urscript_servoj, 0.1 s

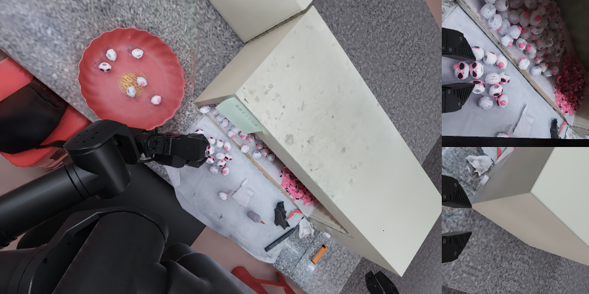R joints 34 -33 -63 -124 8 46 92, 278 -559 186, 51 25 -82, 50 -86 5, 35. L joints 47 29 0 -140 -6 27 -40, 232 102 24, 42 -64 -64, -83 -55 0, 34. Camera 132 344 767, 18 -34 -92, 62 -69 38
servoj([0.5858, -0.5737, -1.0996, -2.1575, 0.1445, 0.8033, 1.6001]) # right
rq_move(172) # right
servoj([0.8259, 0.5012, 0.0082, -2.4371, -0.1082, 0.4671, -0.6916]) # left
rq_move(173) # left

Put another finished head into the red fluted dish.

rq_move(175) # right
servoj([0.8259, 0.5012, 0.0081, -2.4371, -0.1082, 0.4671, -0.6907]) # left
